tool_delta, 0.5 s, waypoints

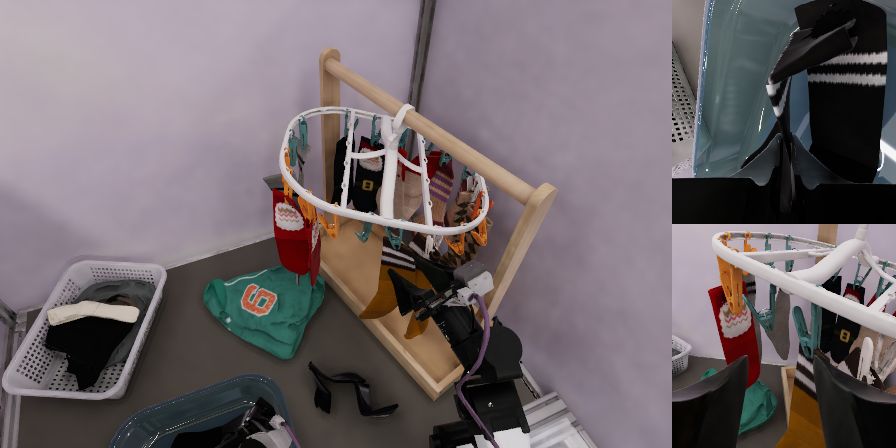R 116 601 439, -50 -34 79, 84 1 54, 50. L -228 948 265, -6 60 80, 55 69 -47, 4. Camera 1013, -1 74 67, 100 1 0

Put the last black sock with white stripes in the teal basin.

R500500500500500500501 L498498500501499500496
